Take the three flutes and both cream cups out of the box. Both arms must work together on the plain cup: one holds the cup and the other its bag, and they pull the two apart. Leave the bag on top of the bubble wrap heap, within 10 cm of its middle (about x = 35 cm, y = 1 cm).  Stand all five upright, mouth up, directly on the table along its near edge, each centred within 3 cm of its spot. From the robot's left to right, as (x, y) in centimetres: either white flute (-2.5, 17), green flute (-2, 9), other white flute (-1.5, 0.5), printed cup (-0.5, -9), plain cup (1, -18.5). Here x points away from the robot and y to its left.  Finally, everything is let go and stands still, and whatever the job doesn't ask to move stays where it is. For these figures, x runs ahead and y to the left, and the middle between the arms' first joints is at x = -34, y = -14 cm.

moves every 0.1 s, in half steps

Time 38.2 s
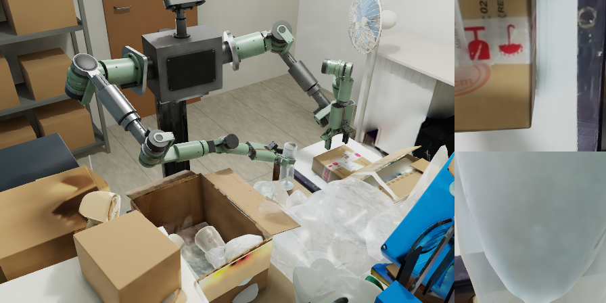C535 R566763619586538535538499407065e436709541 L611751615500600502412501453077e620727659

R466464485
R462456483
R462454479
R458434477500500500478
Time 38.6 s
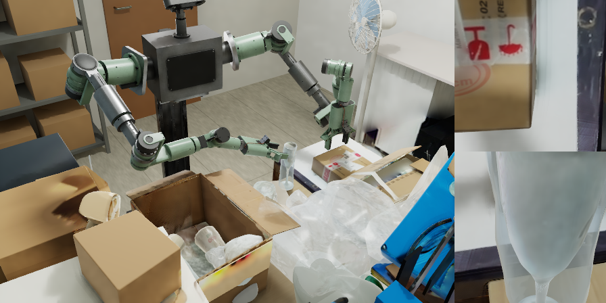C535 R558754616586538535538499408062e431705533 L611751615500600502412501453077e620727659

R456418473500500500478
R456412471500500500463
R456410471498500500481
R476448484498502500491
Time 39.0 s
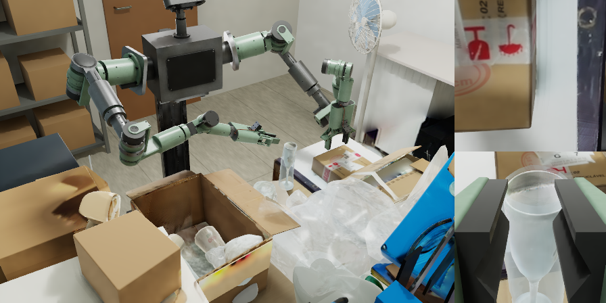C535 R549736611586538534538499407019e426694523 L611751615500600502412501453077e620727659

R496488494
hold
hold
hold
R498500498498498500500e498498498
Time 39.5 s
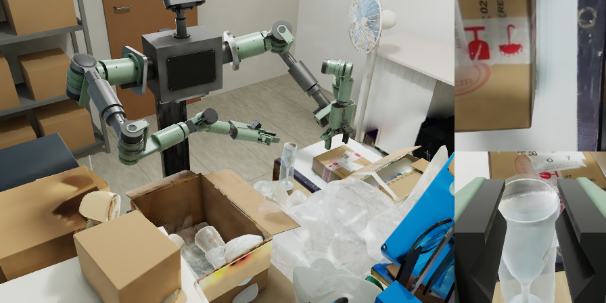C535 R549735610586538534538498407021e426692522 L611751615500600502412501453077e620727659

R494500492492496500500e496488494
R490502480484496500500e496474488
R484504470474494500500e494458482
R479502462466490499500e492446480
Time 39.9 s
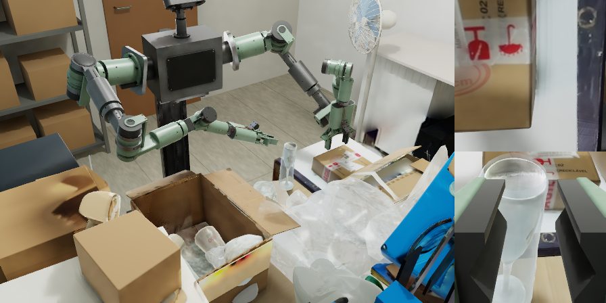C535 R546736606584543532542485410021e425686520 L611751615500600502412501453077e620727659

R473502452460488499500e488434476
R467502439454486501500e484424476
R463498431450484501500e480416476
R459494421448484503500e476408478
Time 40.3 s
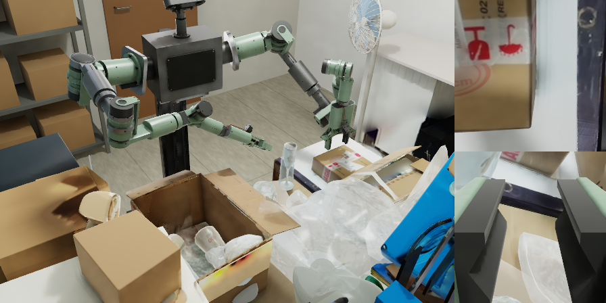C535 R538736593581554524552455427021e422670515 L611751615500600502412501453077e620727659

R453490415446484505500e472404482
R447486409444484505500e466402485
R443482407444482507500e462402489
R439476405446482511500e456400493
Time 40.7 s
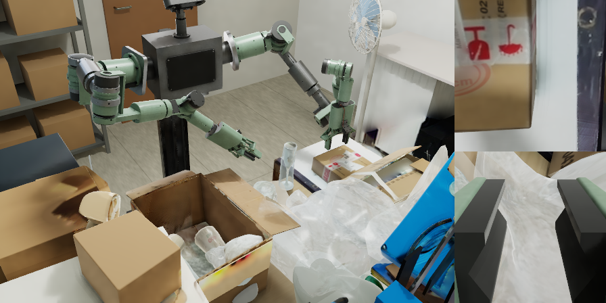C535 R526734573575565509563433460021e415650512 L611751615500600502412501453077e620727659

R435472405448482511500e454404499
R433468407450482511500e450408503
R433466411452484513500e450414507
R433464419456486515500e452424511
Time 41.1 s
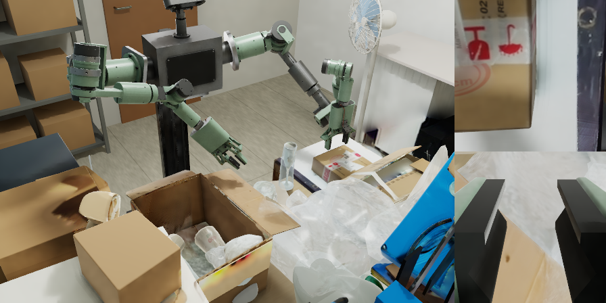C535 R512727554568573492573432496021e404631513 L611751615500600502412501453077e620727659

R435464429462486515500e450430513
R437466437466488513500e450438513
R443468445470490512500e456448513
R449474457476490512500e460458513
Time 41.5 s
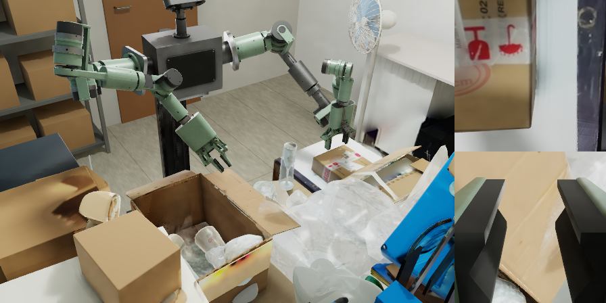C535 R499721541562576479579441519021e395619516 L611751615500600502412501453077e620727659

R459478465482494510500e466466511
R470484478488496508500e476476508
R484492488494496504500e486488504
R494496496e492496502
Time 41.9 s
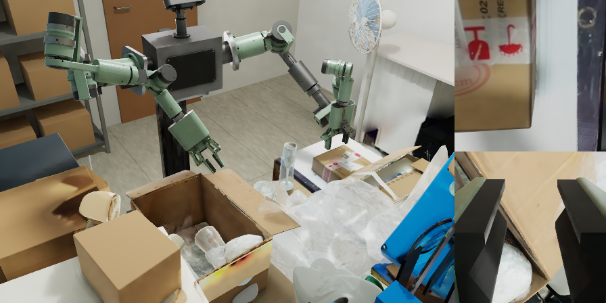C535 R493718537559577475581446525021e390614517 L611751615500600502412501453077e620727659

hold
hold
hold
hold
